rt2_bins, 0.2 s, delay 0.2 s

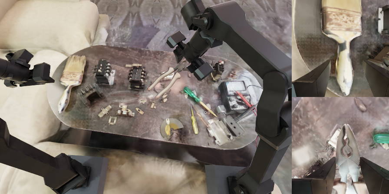R 418 -73 140, 20 14 -97, -71 -66 -24, 29. L 325 455 111, 27 -29 -92, 2 -95 31, 45. Camera 51 45 590, 43 3 -90, 6 -100 0

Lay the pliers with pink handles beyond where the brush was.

0 133 121 133 128 125 139 255 128 128 128 128 128 128 123
